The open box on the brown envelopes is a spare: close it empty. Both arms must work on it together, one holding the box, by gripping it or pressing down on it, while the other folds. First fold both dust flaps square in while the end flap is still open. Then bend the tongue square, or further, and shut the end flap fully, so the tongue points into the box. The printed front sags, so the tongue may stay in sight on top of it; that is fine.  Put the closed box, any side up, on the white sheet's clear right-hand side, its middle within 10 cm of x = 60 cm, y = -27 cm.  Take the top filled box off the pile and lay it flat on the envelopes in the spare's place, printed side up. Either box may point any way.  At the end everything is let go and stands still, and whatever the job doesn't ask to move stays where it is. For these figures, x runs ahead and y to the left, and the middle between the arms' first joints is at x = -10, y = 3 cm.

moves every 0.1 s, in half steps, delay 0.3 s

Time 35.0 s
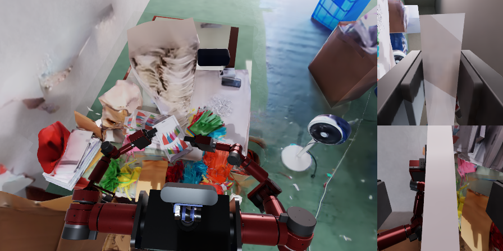C559 R505771385408527530532594512078e614771316 L461778407586479546483402487021e378783312

R494500500
R494500500
R496500502
R496500502
R494500500
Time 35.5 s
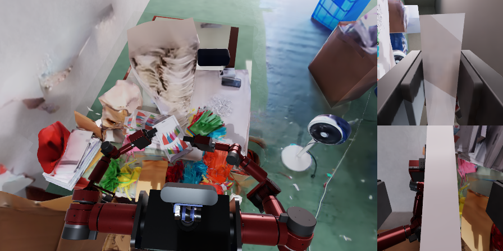C559 R504771385408527530532594512078e613771317 L461778407586479546483402487021e378783312

R494502500
R496502502
R498500500500500500495
R498498500500500500495
R500498500500500500491
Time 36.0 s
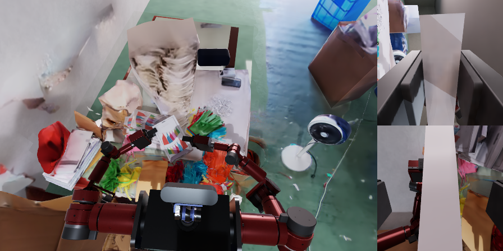C559 R503772386408527530532594512078e612771317 L461778407586479546483402487021e378783312

R500500500500500500491
R500500500500500500491
R500500500500500500491
R500500500500500500491
R500500500500500500491
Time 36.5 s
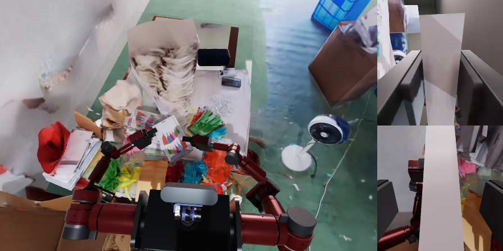C559 R503772386408527530532594512067e612771317 L461778407586479546483402487021e378783312

R500500500500500500491
R500500500500500500491
R500500500500500500491
R500500500500500500491
R500500500500500500491
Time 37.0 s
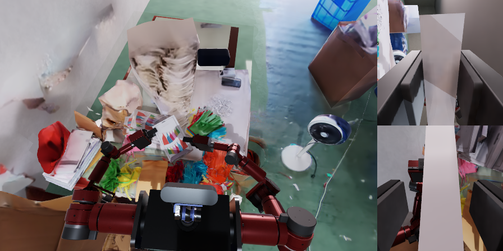C559 R503772386408527530532594512049e612771317 L461778407586479546483402487021e378783312

R500500500500500500491
R500500500500500500491
R500500500500500500491
R500500500500500500491
R500500500500500500491
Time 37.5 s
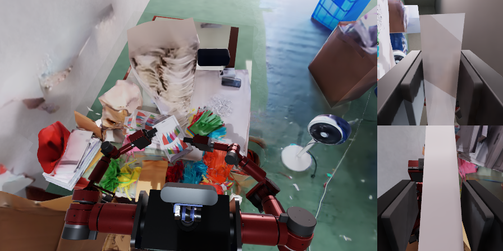C559 R503772386408527530532594512032e612771317 L461778407586479546483402487021e378783312

R500500500500500500491
R500500500500500500495
R500500500500500500495
R500500500500500500495
R500500500500500500506
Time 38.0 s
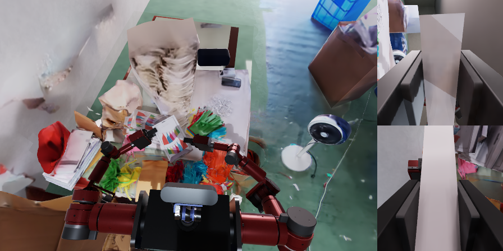C559 R503772386409527530532594512024e612771317 L461778407586478546482402487021e378783312

hold
hold
L500500500500500500539
L500500500500500500539
R506496498 L494502496500502500540
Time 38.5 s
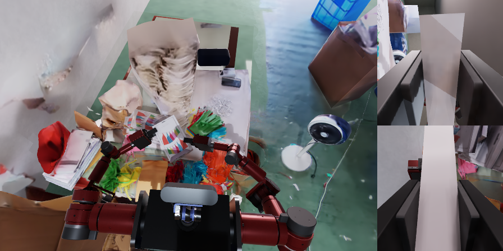C559 R503772386409527530532594512024e612771317 L461778407586478546482402487021e378783312

R510494497 L490504495500502500522
R512494497 L490504497498500500506
R512494497 L490502495
R510494499 L492502495
R508496499 L492504497
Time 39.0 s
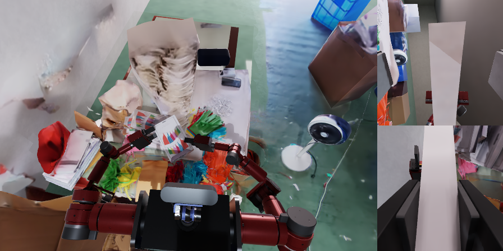C559 R504771385408527530532594512024e613771317 L460779407586479545483402487077e377783312

R508496497 L492502497
R508496497 L494502496
R506496500 L496502496
R506496500 L496502496
R506496500 L494502496
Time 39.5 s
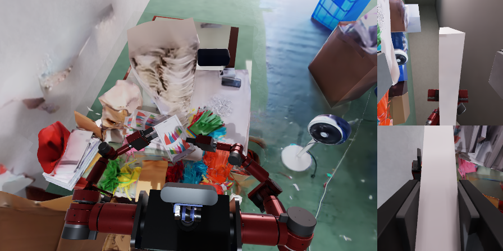C559 R506769385408527530532594512024e615771316 L457779406586479546483402487078e376783311

R506498500 L496500498
R504498498 L496500498
R504498498 L496502498
R504498500 L496502498
R504498500 L496502498
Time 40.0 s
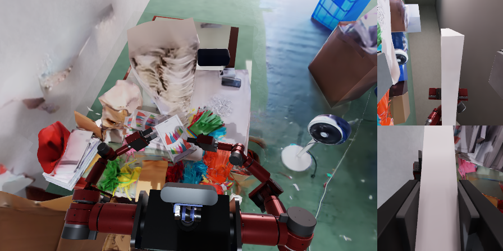C559 R508768384408527530532594512024e616771316 L456780405586479546483402487078e375783310

R504498500 L496500496
R504498500 L496500498
R504496500 L496502498
R506496500 L498502498
R506498500 L498502498
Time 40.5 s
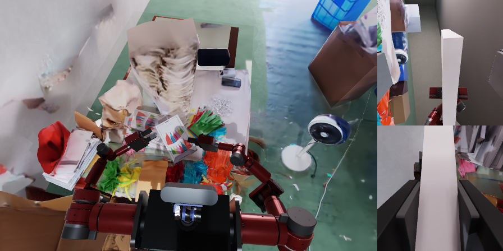C559 R509768384408527530532594512024e617771316 L455780405586479546483402487078e374783309

R504498500e494506496 L496500498
Re492506497
hold
hold
hold
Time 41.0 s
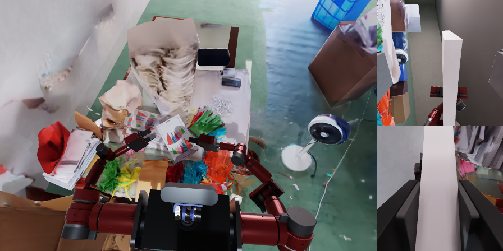C559 R510767384409527530532594512024e617771315 L454780404586479546483402487078e374783309

hold
R515506517500506500500e502504496
R557524562498522500500e511514483
R617552611498542500500e521526466
R677582633498558498500e532536451
R725610627498564494500e537540439
R755628603497566488500e539540433
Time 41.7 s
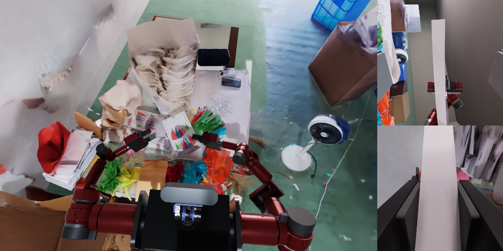C559 R519771394413527541533594508024e619774313 L454780404586479546483402487078e374783309

R756630562497560484500e537534431
R735620528497550482500e531528435
R685596504497538484500e524520448
R610558493497522490500e516510469
R540524493498508496500e507504487
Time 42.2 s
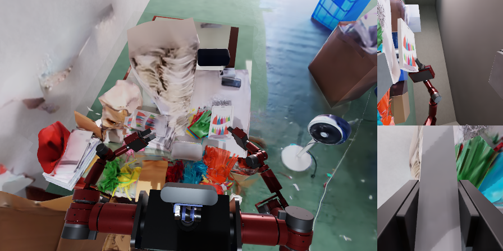C559 R575796420448532579540591489023e627782299 L454780404586479546483402488078e374783309

R508504497
hold
hold
hold
hold
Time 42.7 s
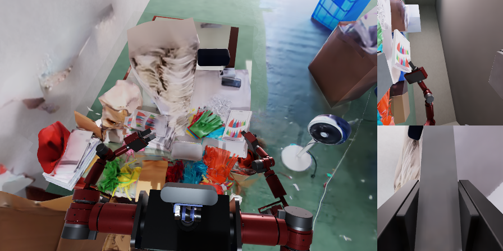C559 R601810420466537587544588480023e631785291 L454780404586479546483402488078e374783309

R500512500 L496502498500498500500
R500524500 L490504499
R500530500 L488506497498496502500
R498530500500498502500 L488504499
R498528500 L490506497498498502500
R502528500 L488504499498496502500
R500528500 L488504497498496502500
R502520500 L492504497
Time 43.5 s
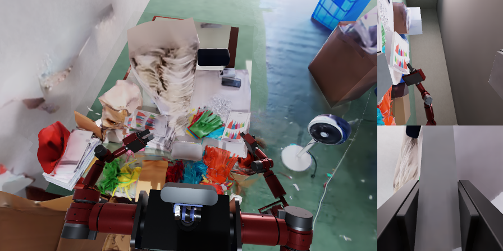C559 R600815420465536587543588480023e631785292 L452781404586480548484402488078e373784307

R502518500 L486506505494490504500
R500524500 L479510514491480509500
R500516500 L488510505494488506500
R502508500498500498508 L488508503494490506500
R502506500 L479510514491480509500
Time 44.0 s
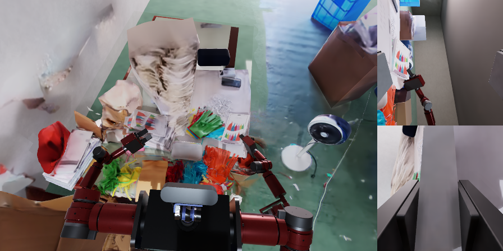C559 R601822420465536587543588480023e632784293 L448782405582485556488401491078e369783303

L488508505492488507500
R500504500500500500519 L490508503494490506500
R500506500500500500519 L479510514491480509500
R500504500500500500505 L488506505494488506500
R500504500502500500520 L488508505494488506500
